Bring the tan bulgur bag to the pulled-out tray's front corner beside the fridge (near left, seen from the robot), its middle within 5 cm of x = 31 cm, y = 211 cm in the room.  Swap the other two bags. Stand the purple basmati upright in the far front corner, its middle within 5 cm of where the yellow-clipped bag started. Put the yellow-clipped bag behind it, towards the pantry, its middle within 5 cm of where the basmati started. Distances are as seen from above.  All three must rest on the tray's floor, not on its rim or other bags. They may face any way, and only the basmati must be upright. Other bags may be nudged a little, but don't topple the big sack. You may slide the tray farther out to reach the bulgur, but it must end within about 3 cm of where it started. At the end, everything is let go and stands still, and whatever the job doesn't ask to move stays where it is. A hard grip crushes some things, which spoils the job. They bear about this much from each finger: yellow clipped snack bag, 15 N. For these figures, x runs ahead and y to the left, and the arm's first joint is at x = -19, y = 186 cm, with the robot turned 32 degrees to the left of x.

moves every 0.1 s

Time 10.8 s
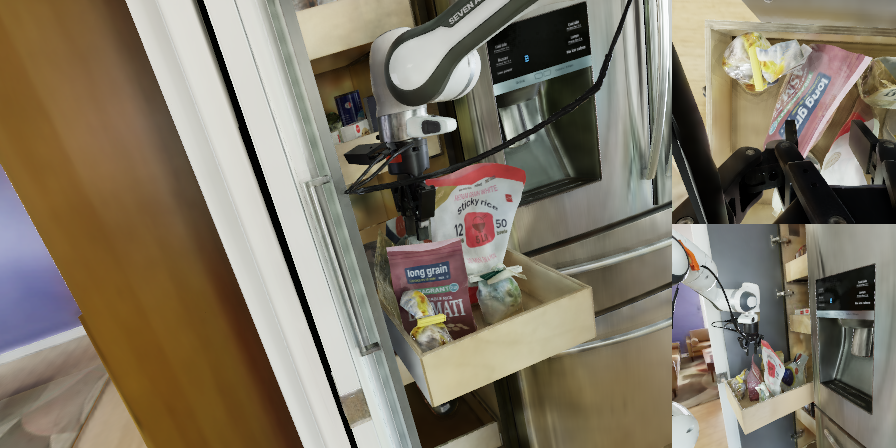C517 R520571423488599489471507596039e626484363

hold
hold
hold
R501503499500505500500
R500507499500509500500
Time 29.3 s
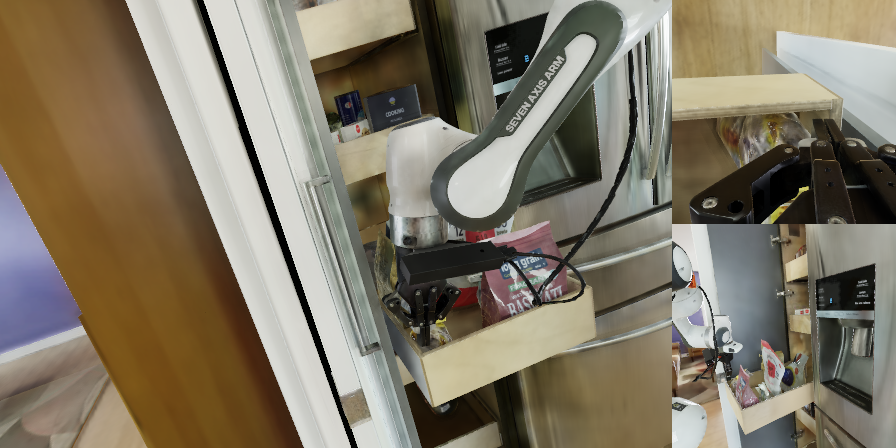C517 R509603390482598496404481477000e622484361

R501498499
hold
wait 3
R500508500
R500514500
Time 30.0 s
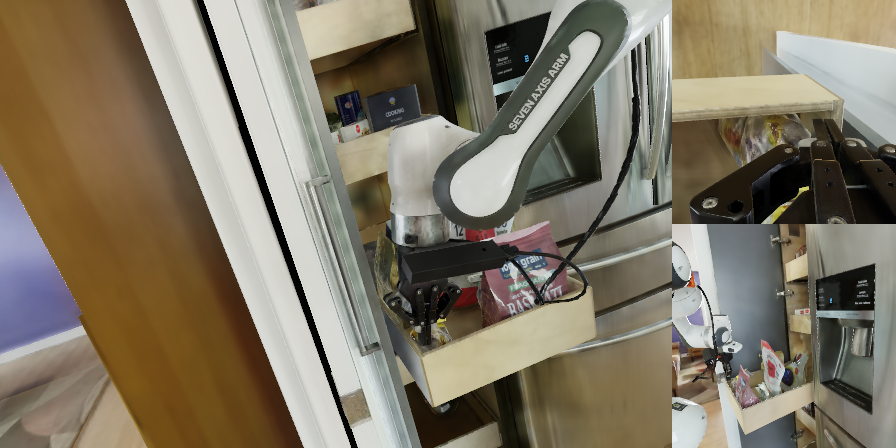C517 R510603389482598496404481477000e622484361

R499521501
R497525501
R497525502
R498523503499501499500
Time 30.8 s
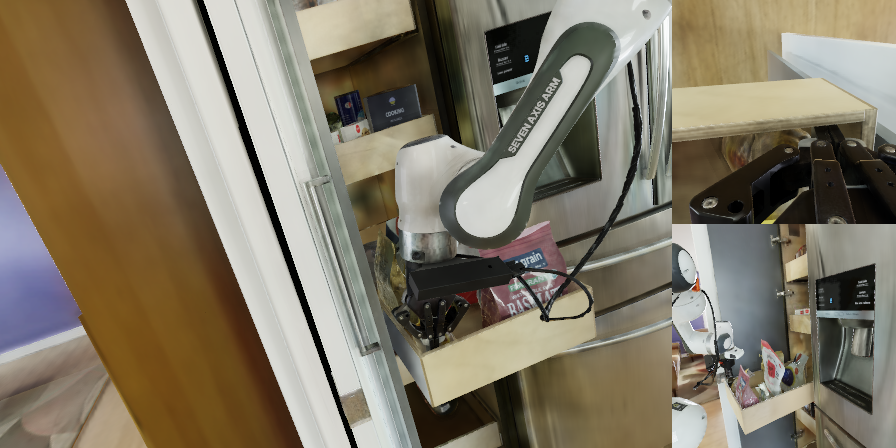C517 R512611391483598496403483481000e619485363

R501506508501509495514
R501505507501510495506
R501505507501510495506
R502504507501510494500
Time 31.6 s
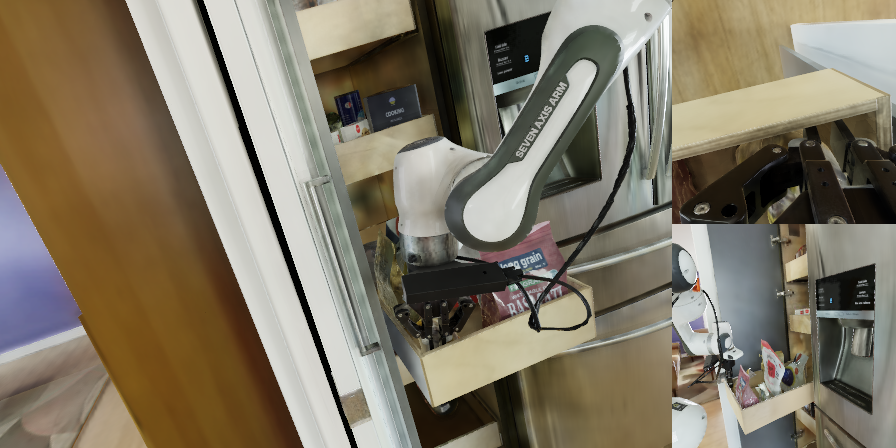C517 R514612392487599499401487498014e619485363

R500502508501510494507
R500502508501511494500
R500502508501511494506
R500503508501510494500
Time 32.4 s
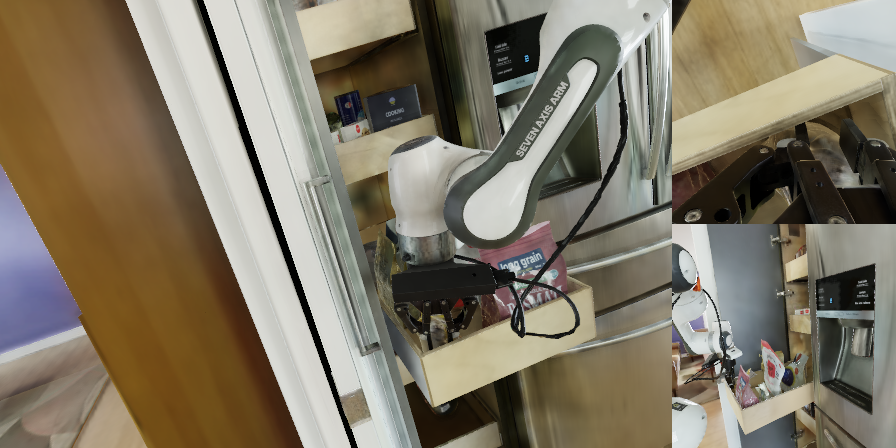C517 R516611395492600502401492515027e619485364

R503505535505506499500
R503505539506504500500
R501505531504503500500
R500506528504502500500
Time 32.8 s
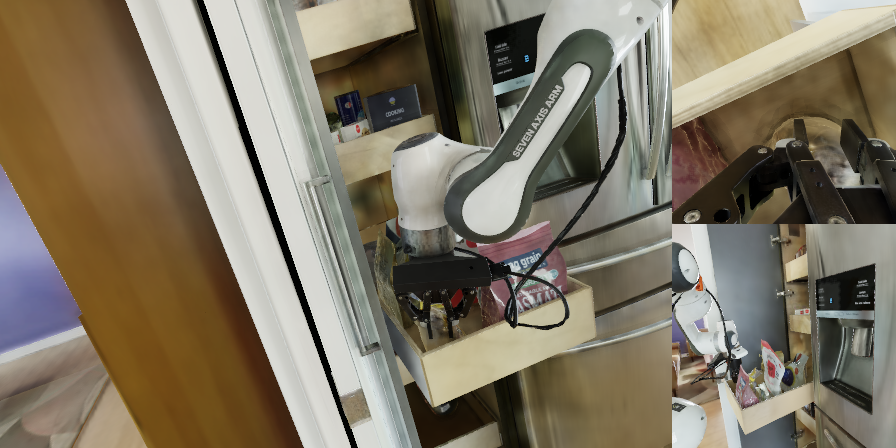C517 R518611403492600505402491518027e619485365

R500506526504501499500
R499506526505501499500
R498506522504501499500
R497506520504501499500
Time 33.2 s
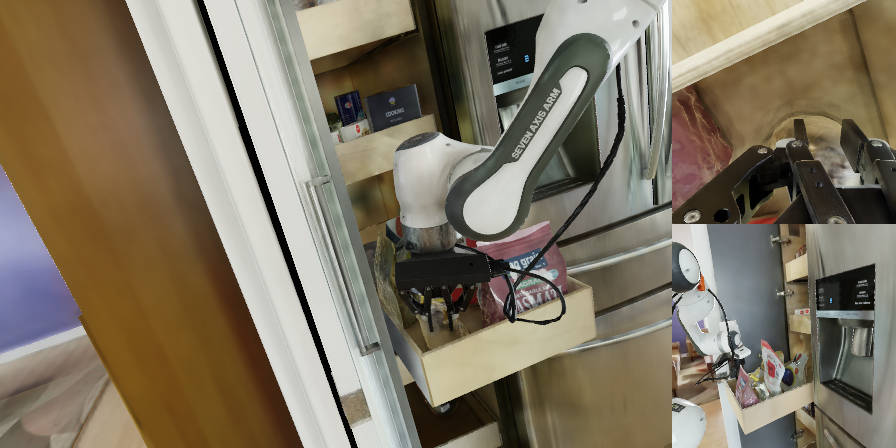C517 R520612408492599508402491518027e619485366

R496506518503501499500
R496505518503501499500
R496505519503501499500
R495505519504501499500
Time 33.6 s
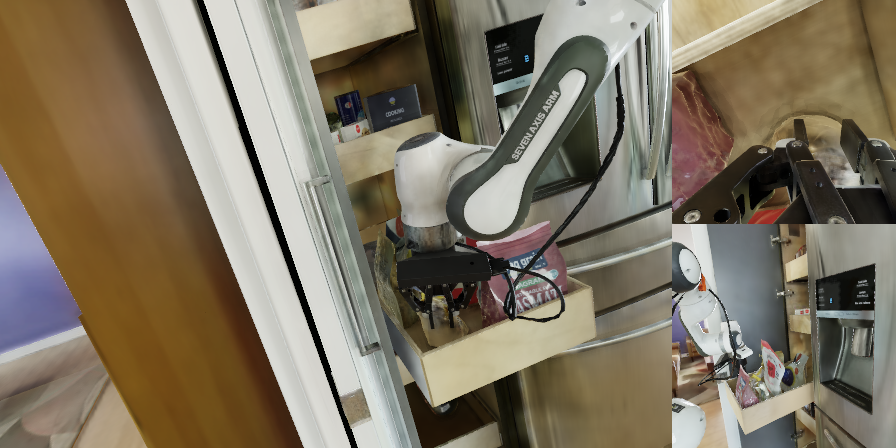C517 R521612411493599510402491518027e619485366

R495505520504501499500
R494505517503501499500
R493504514
R492504512
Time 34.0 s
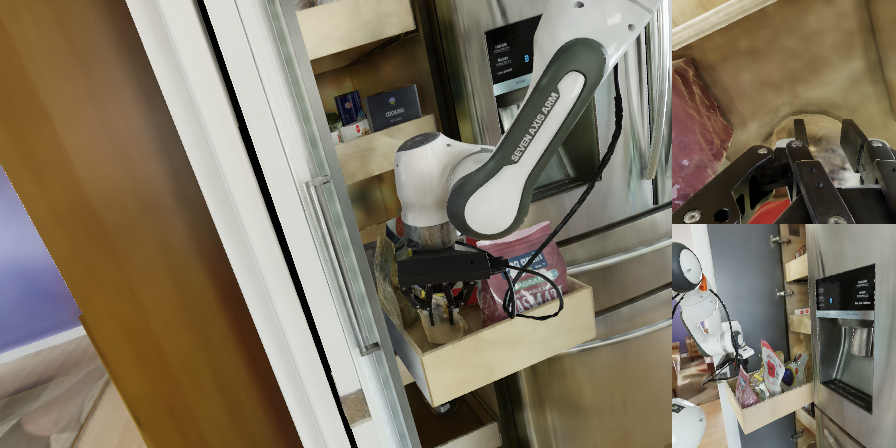C517 R521612413493599511402491518027e619486367

R492504510
R493504510
R493504510
R494504508
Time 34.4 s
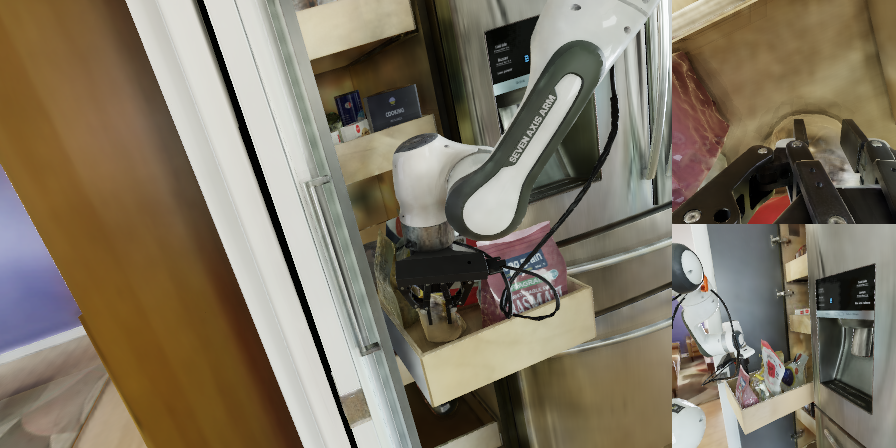C517 R520612415494599512402492518027e618486368

R495504505
R496502502
R498501499
R499499498
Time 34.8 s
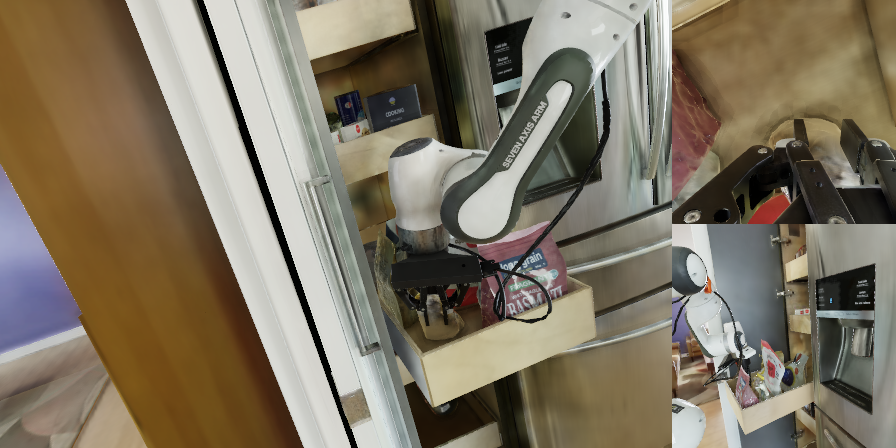C517 R519613416494599513402492519027e616487369

R500498498
R501498498
R502498499
R502499499
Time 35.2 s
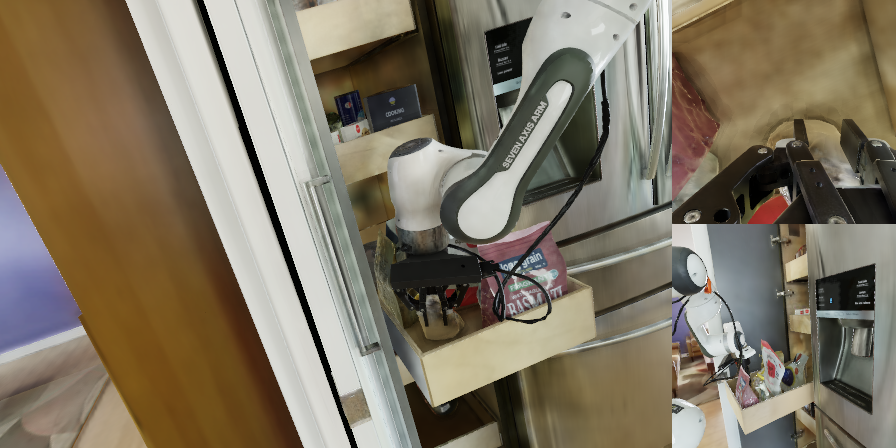C517 R519613416494599513402492519027e616487369

R502499499
R502499499
R502499499
R502499499
R501487494
R500475489500501501500
R503457486497507501500
R509443485493513501500
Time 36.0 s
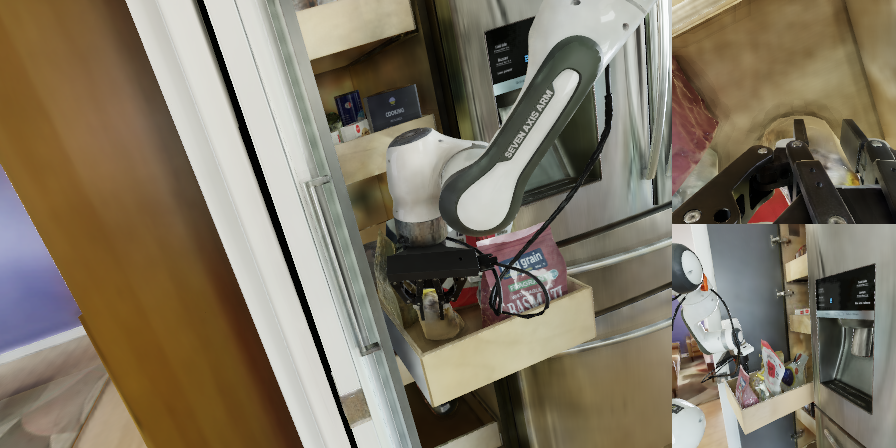C517 R518607414493599513403490522027e619485366

R512435486490518501500
R514433488488520501500
R515436489487522501500
R515440491486522501500
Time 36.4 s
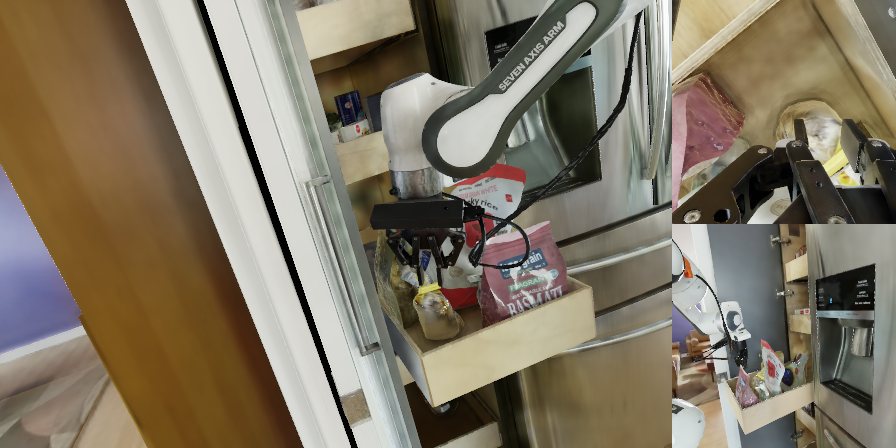C517 R521588412492600506410490542027e629483360

R518448492486523501500
R520454492487523501500
R525465492487523500505
R529473492488524499505
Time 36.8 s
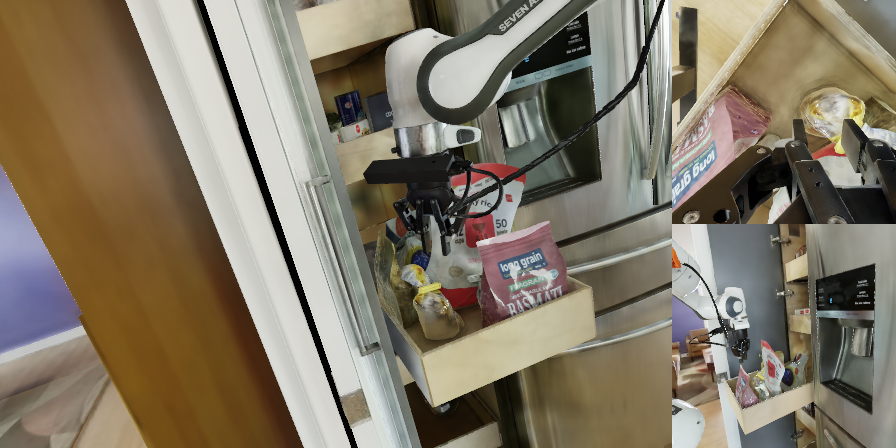C517 R527575412491600498422494563030e635482355

R535483493488524499506
R538490493489524499500
R542495492489524499500
R544497490490524498500
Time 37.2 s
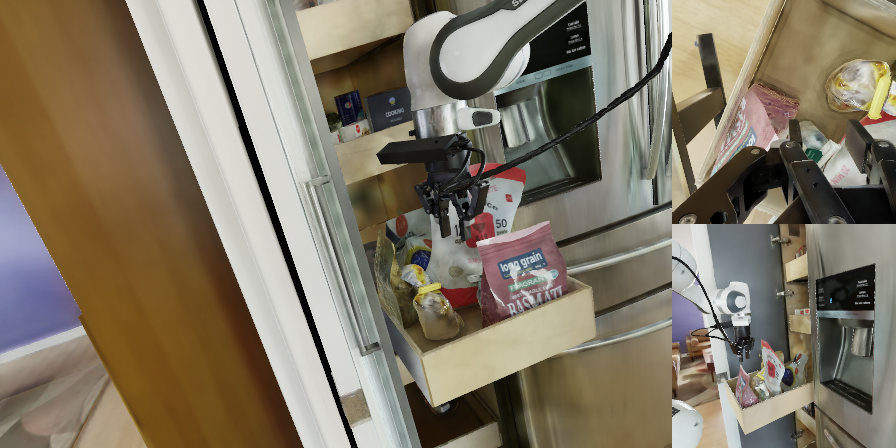C517 R537572413492599493440501580034e641483351

R545497489490525499505
R542497489491523499505
R532497489492517500500
R527497489492515501500
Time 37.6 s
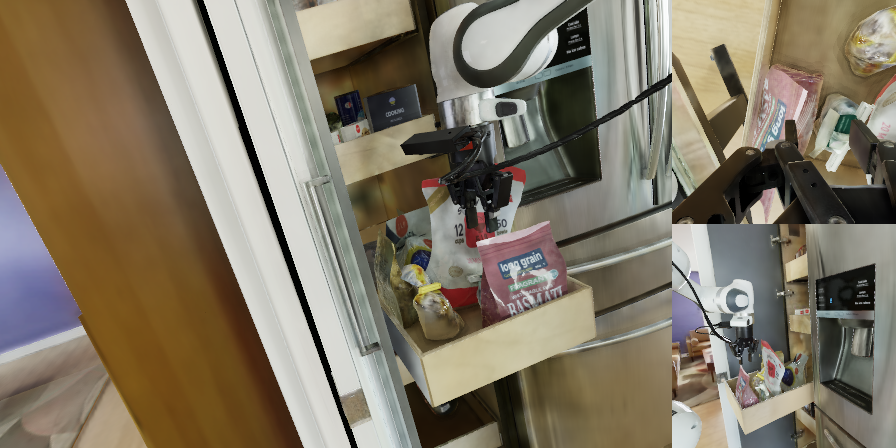C517 R548571413492599490459506591040e646483346

R522497488492513501500
R520497489493512501500
R518497490493510501500
R514497489494508501500
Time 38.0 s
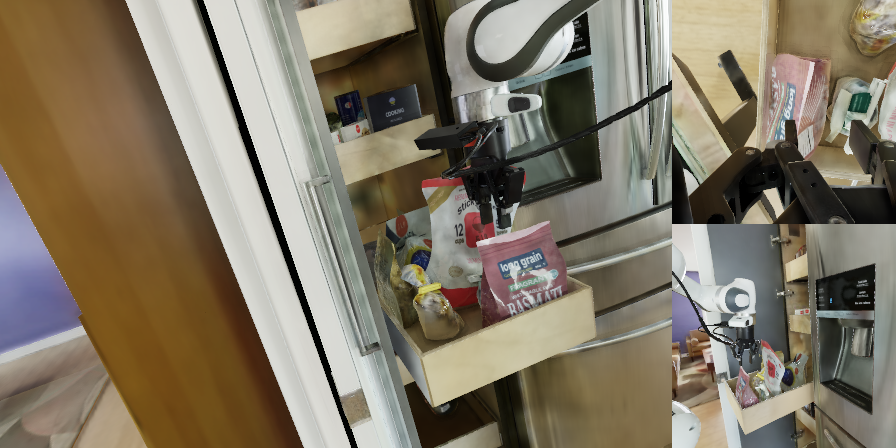C517 R554571413492599489470508595040e649484343

R512497489494507501500
R511497489494506501500
R511497490493506502500
R511497490493506502500
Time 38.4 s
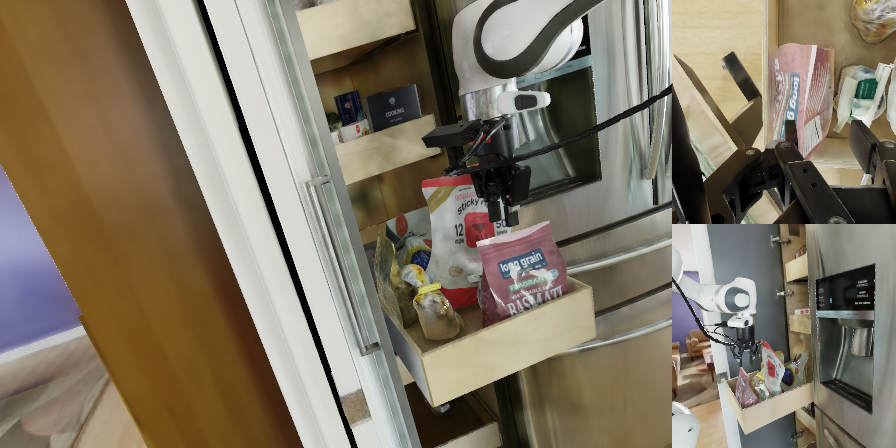C517 R557571413492599488476510597040e651485341

R508497491494505502500
R505497490495503502500
R502496490495502502500
R501497489495501502500
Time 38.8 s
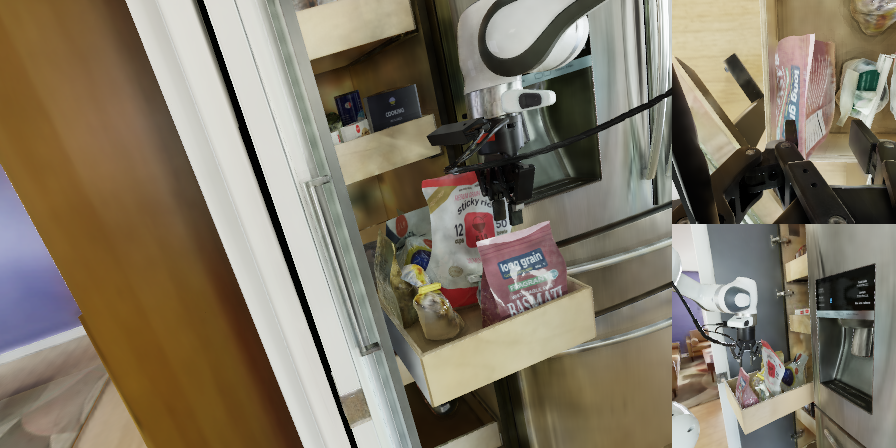C517 R559571413491599488480510597039e651485340

R500497490495500502500
R500497490495500502500
R500497492496500502500
R500498495497499501500
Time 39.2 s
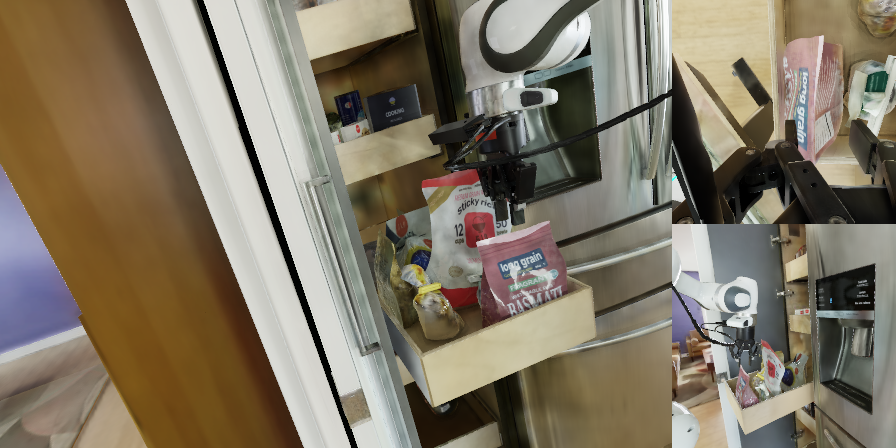C517 R559571411490598484481514597039e652485340

R500499497
R499499498
hold
hold
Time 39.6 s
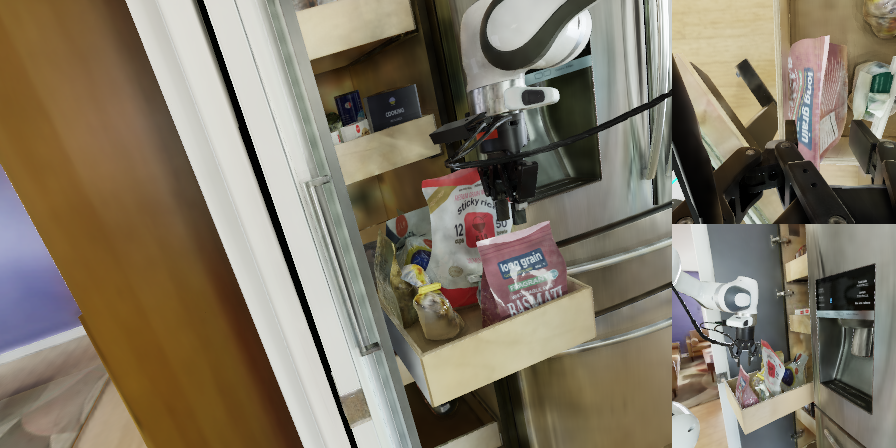C517 R559570410490598483480515597039e652485340

hold
hold
hold
hold
R496514499500498500500
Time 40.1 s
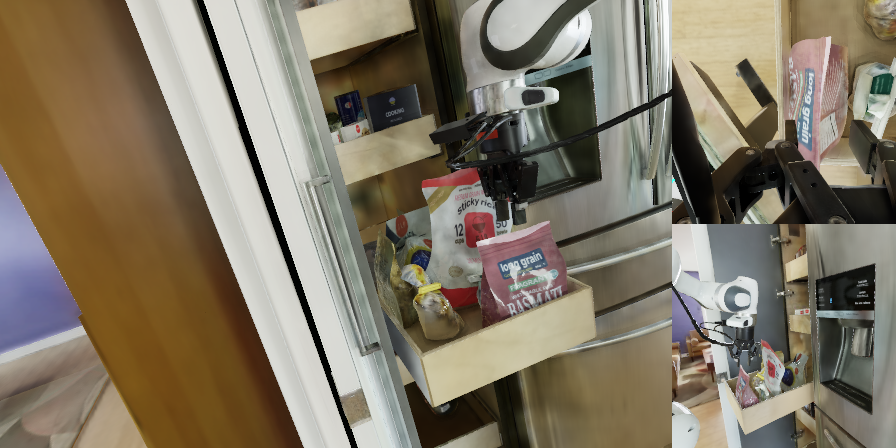C517 R559571410490598483479515597039e652485340

R493527498500496501500
R493528498501497501500
R492533500501498501500
R492532502502498501500
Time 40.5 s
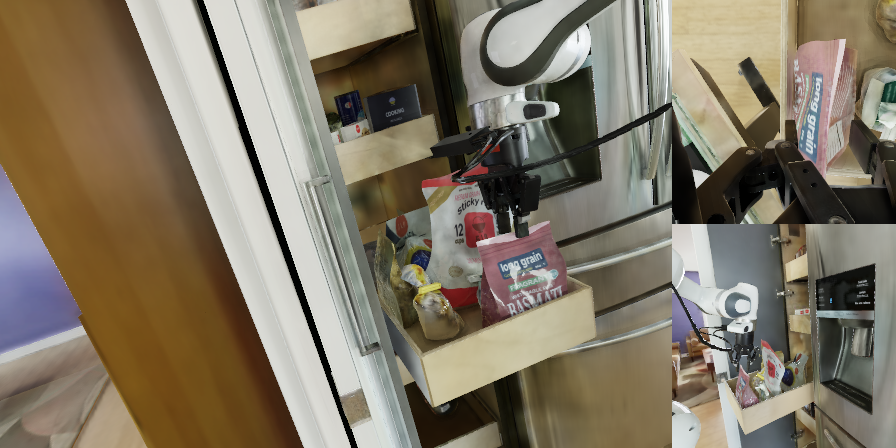C517 R559577409491598481476516596039e651485342

R492531502502498501500
R492526502
R493518503502499501461
R494512503503500501461
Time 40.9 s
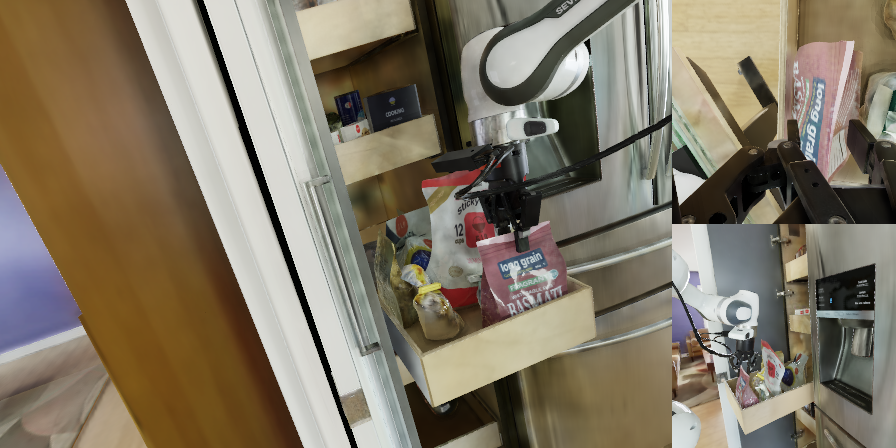C517 R558582408491598481474517595032e650484344

R494508503503500502464
R494507503503500502474
R495507503503500501483
R496507502502500501492
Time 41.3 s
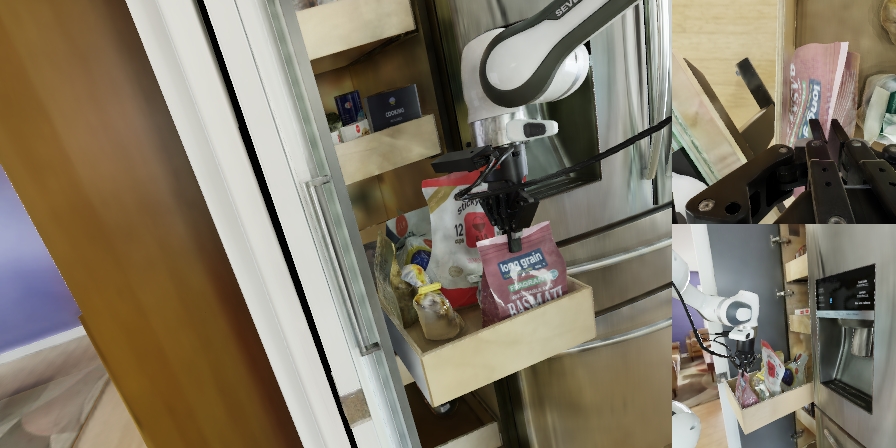C517 R557583409490598481474516595005e650484344

R496506502502500501495
R497506502
R497506502
R498506502
R498506502
R498506502
R498506502
R498495502
R499484502
R499484502
R499484502
R499484502
R499484502
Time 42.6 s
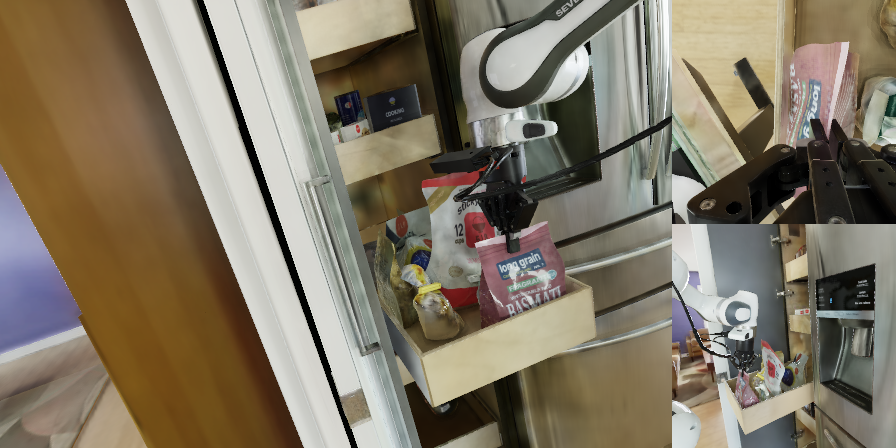C517 R557582409490598482473515595004e650484343

R499484502
R500485502
R501488501
R501493500
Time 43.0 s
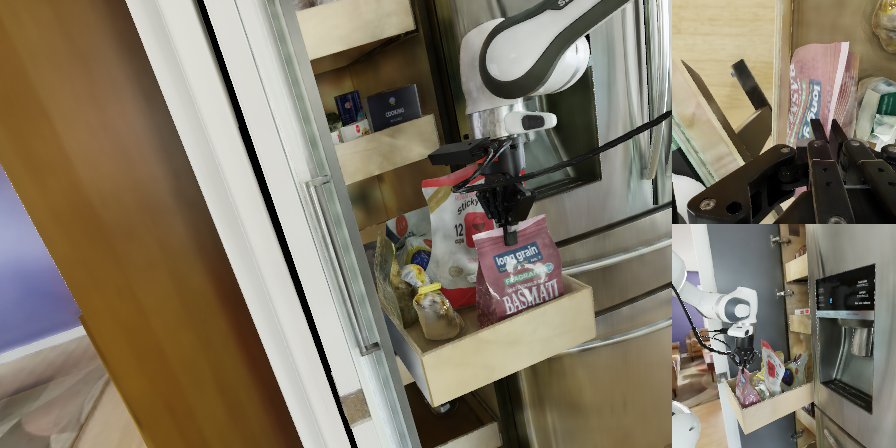C517 R556579409489598483473513595004e650485342

R501498500
hold
R500502500
R499502500
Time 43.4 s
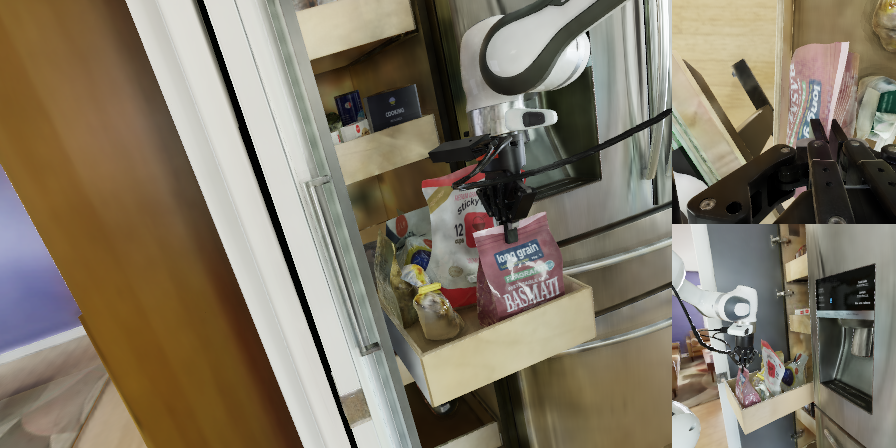C517 R557578409489598483473514595004e651485342

R499502500
R499502500
R499502500
R499502500
R499502500
R499502500
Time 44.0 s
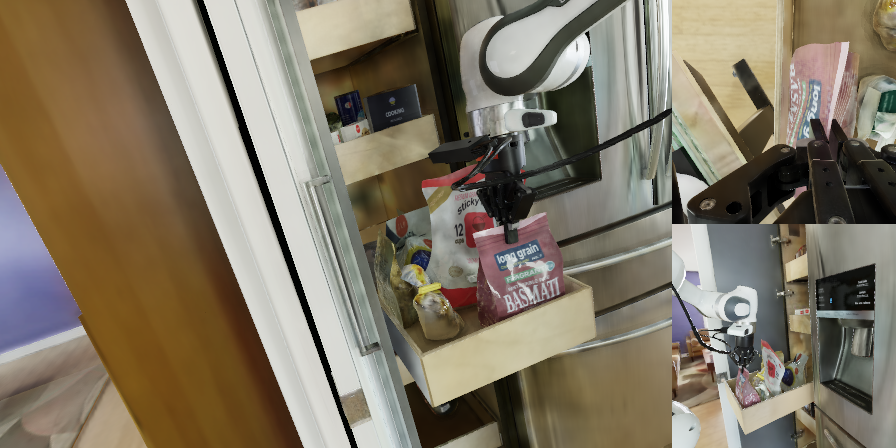C517 R557578409490598483474514596004e651485342

hold
hold
hold
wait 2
R485499498500502500497
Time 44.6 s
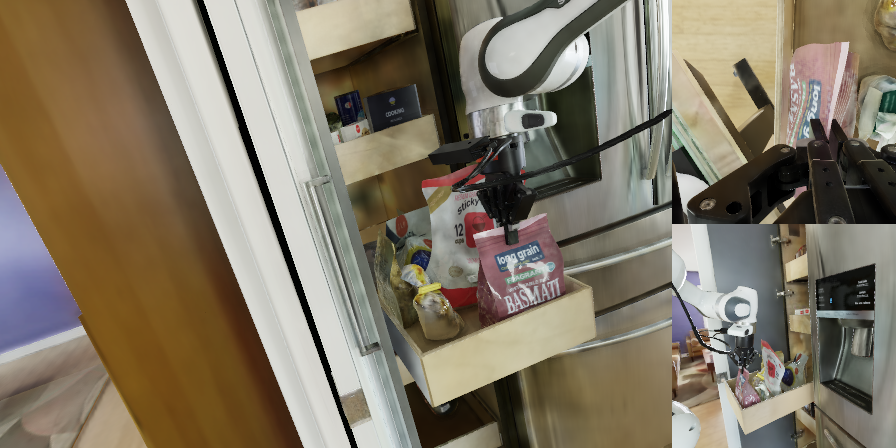C517 R557579409490598483474514596004e650484342

R472499496
R458500494500503500497
R449501495500503501497
R447502496500504501497
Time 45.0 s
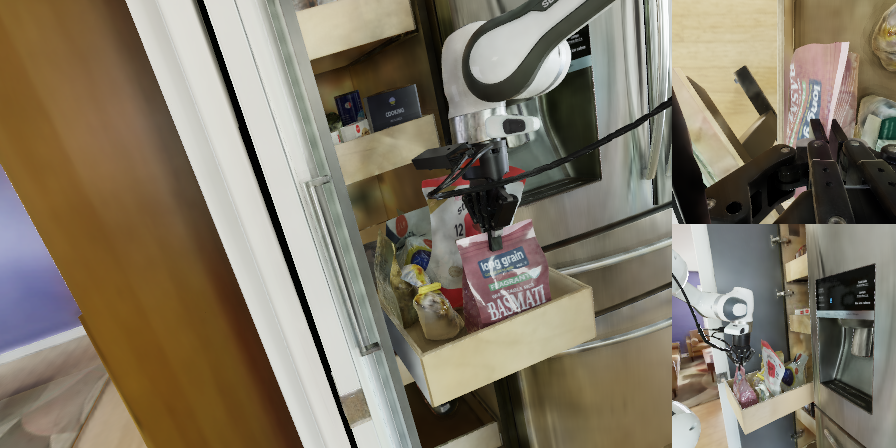C517 R547578406490598483477514596004e646484345

R446502498500503501497
R446502500
R451502501
R454503502
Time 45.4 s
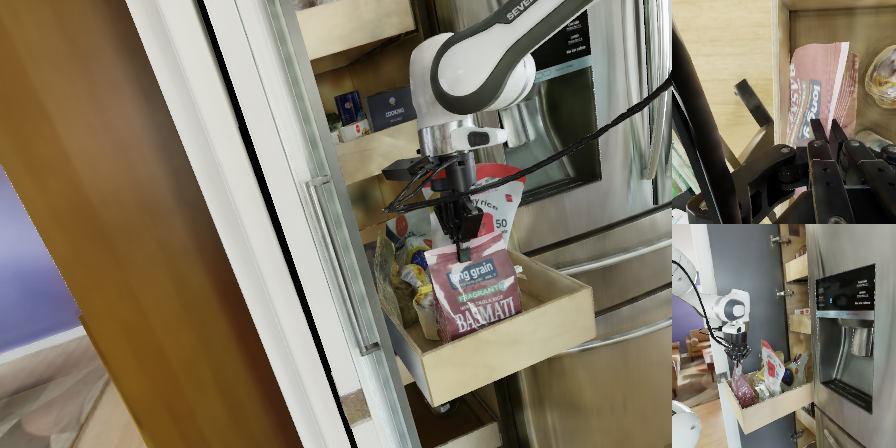C517 R533579404490598483479514597004e638483352

R460503503
R466503503
R471502504
R476502504
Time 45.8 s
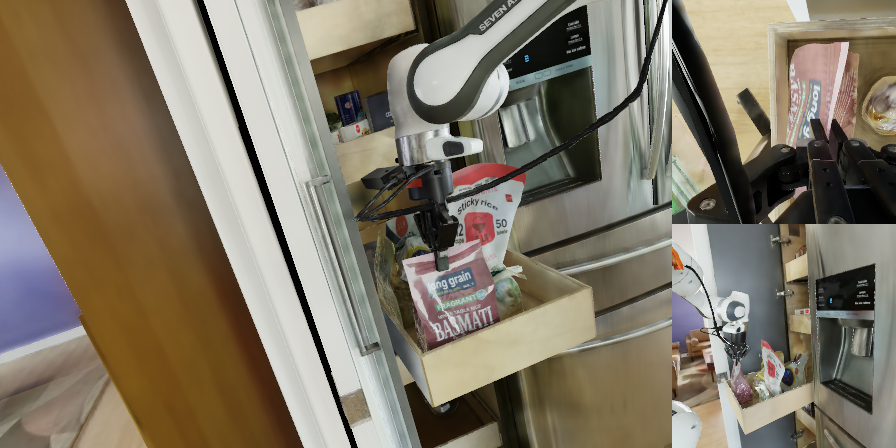C517 R524580403489598482479516596004e632483357

R483501505
R488504506
R492506506
R493508506503501500497
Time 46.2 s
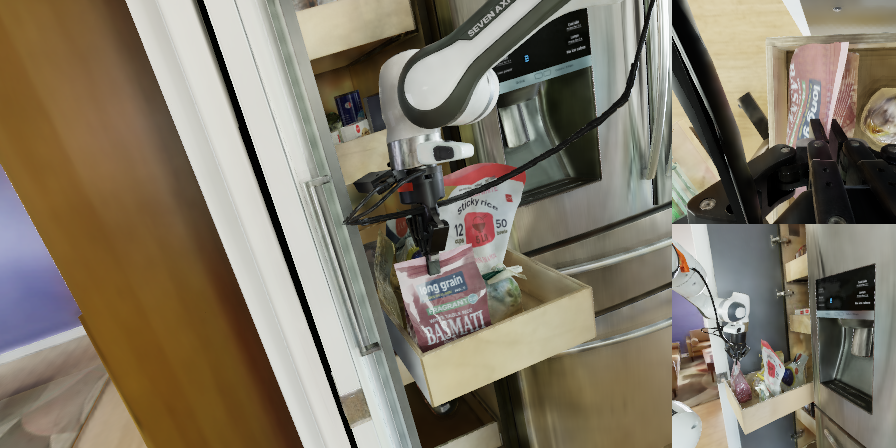C517 R521581403489597481479517596004e629483359

R494509505503500500497
R494510505503500500497
R494508505503500500497
R494506505503500500497
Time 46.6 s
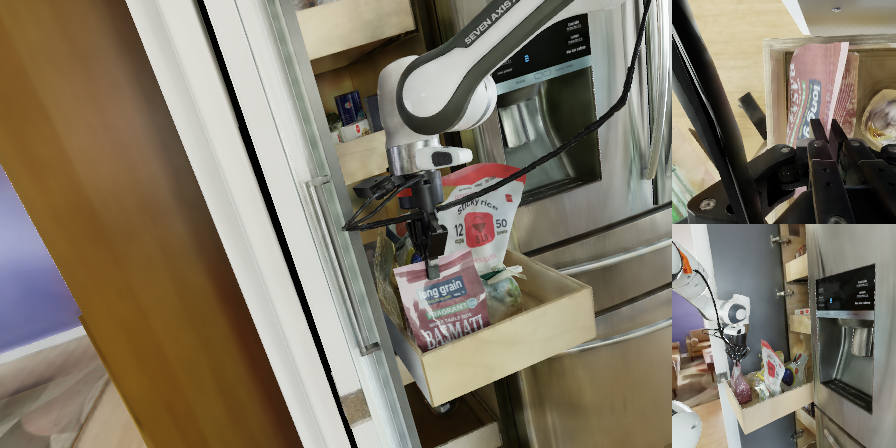C517 R520582403489598481480517596004e628483360

R495505505503500500497
R495505505503500500497
R495505505503500500497
R495505505503500500497
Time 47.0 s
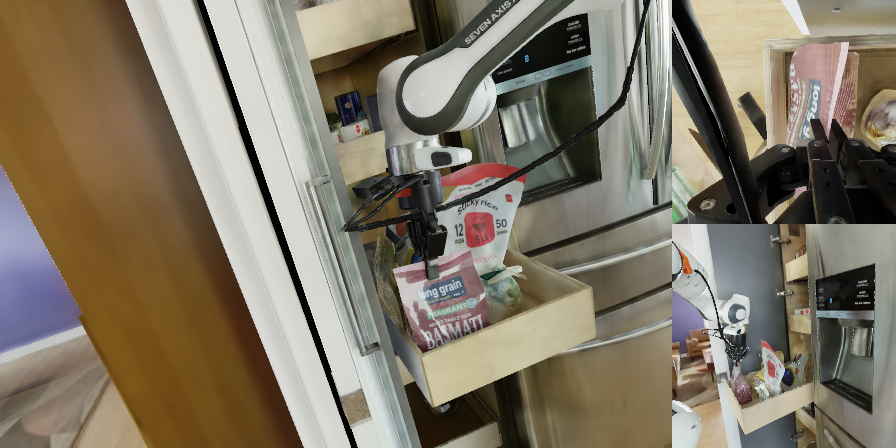C517 R520582403490598481480517597004e628483360

R495505505503500501497
R496505505
R497505505
R498506504
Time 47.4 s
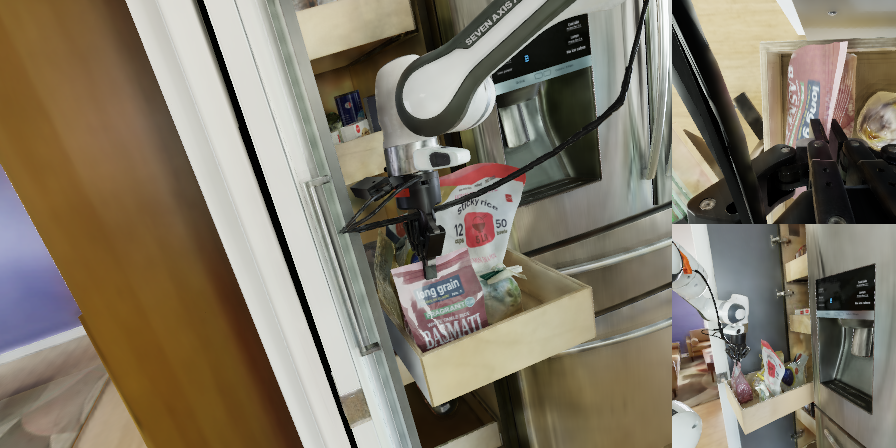C517 R519582404489598483479515597004e628483360

R499506503
R499506502
R500506502
R500506501
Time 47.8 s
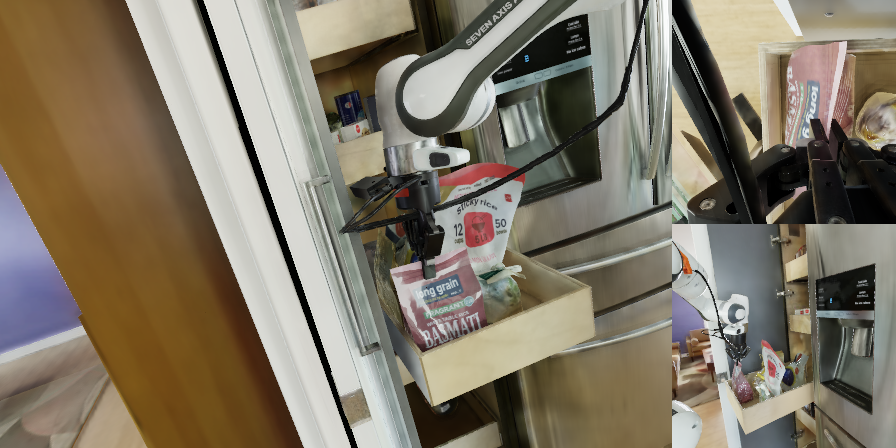C517 R519582404489598484479514597004e628483360

R500506501
R500506501
R500506501
R500506501
R501506500
R501506500
R501506500500500500529
R501506500500500500529
R501506500500500499527
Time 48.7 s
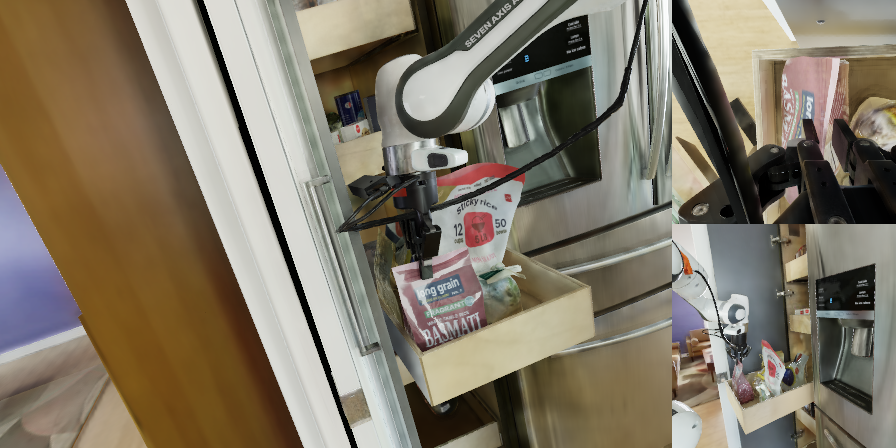C517 R517582405487598485480512597019e627483360

R506507496498499497517
R508504495498499497509
R508501496
R508499496
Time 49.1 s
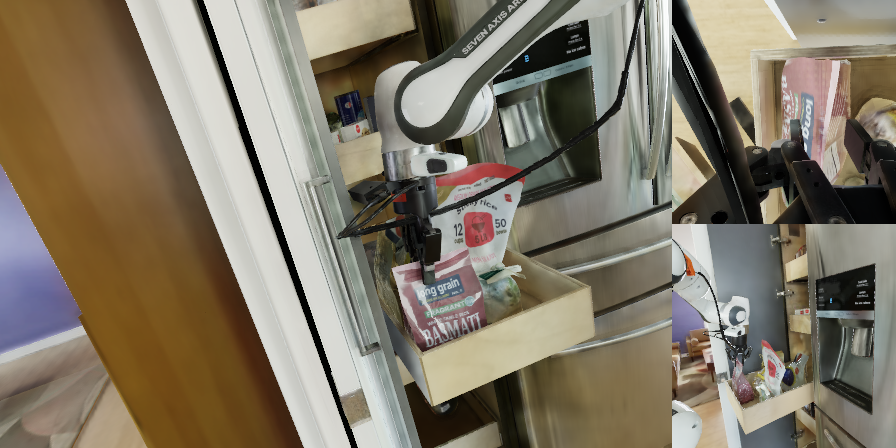C517 R517584405488598484480513597033e626483361

R508498496
R507498497
R505497498
R504497499
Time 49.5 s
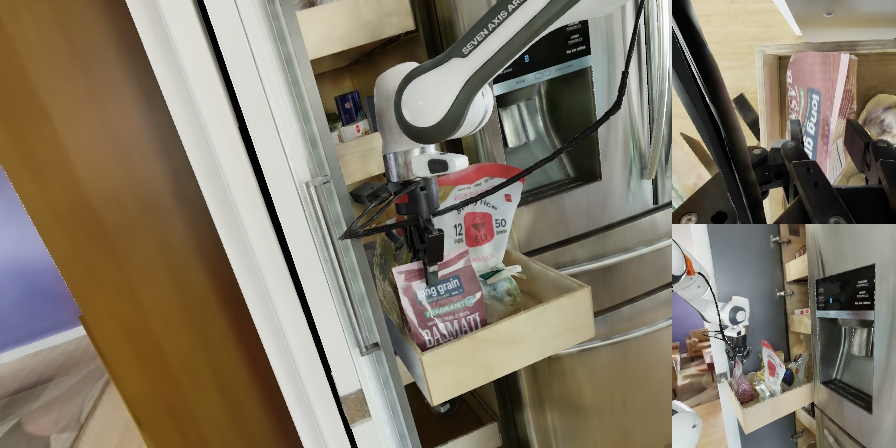C517 R518584404489598483480515597033e627483361

R503497500
R504483502
R506469504
R508459507504493501500
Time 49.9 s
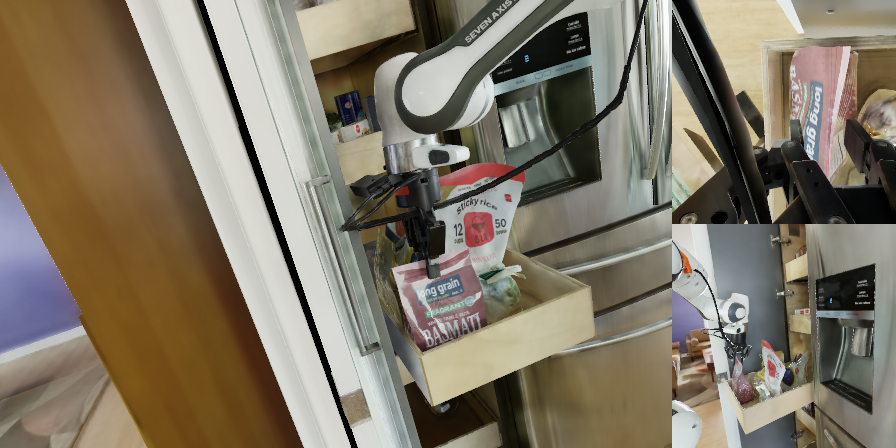C517 R520580404490598483479514597033e628483359

R509455508507487502500
R509466507510481502500
R508478505511478502500
R507489504511476502500
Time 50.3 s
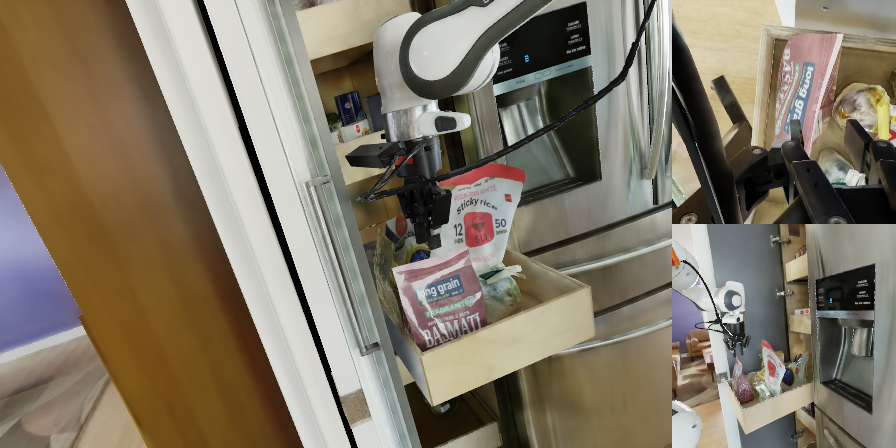C517 R523568407490599492463504593033e633483355

R506495502512475502500
R507497502512474502500
R507497502513474503500
R505497503514474504500
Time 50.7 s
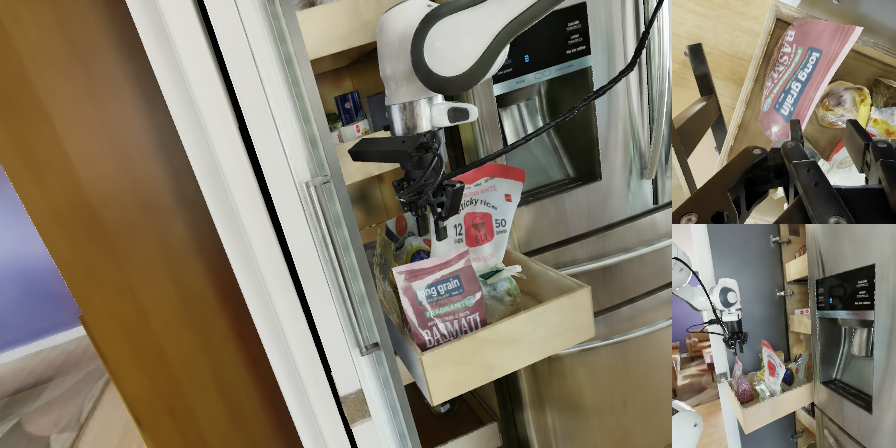C517 R525566407491600501441494581033e637483352

R505497503514474504500
R505497503514474504500
R504496504514473504500
R501497506514473503500
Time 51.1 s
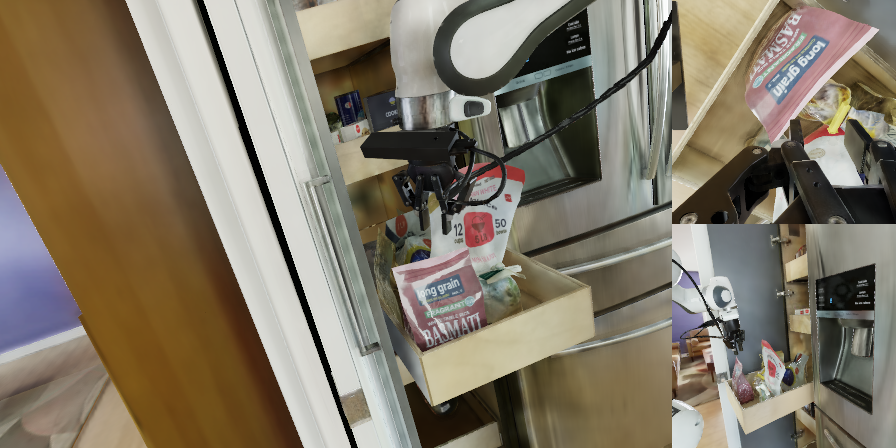C517 R527564408488599511423484562033e642483348

R499497508514474501500
R493499512514474499500
R488500514513474497500
R482501517513475495500
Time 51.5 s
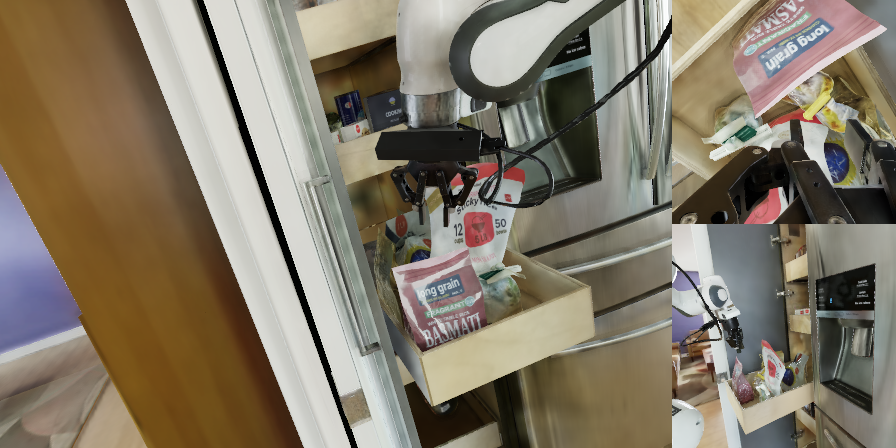C517 R528561411487597522410480538033e644483346

R477502519513475493500
R472503520513475492500
R467503520513475492500
R465503520513475491500
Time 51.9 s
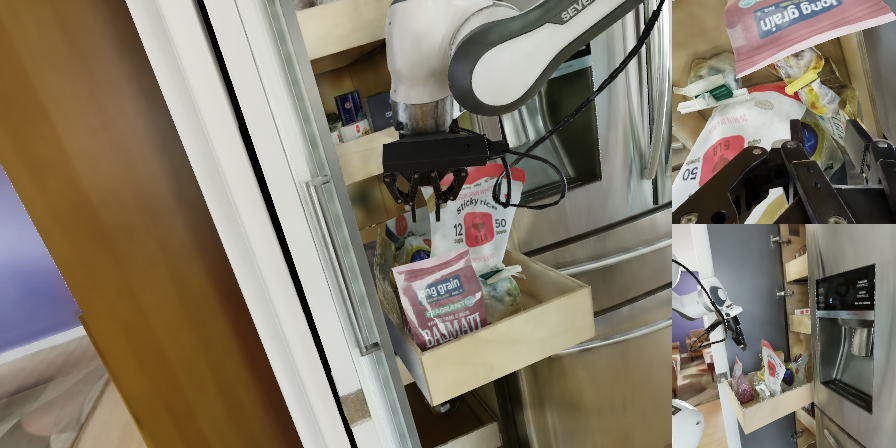C517 R525560417490594533402485514033e641483348

R464502520513475491500
R464502521512475491500
R464502521512475491500
R465508529510478492500
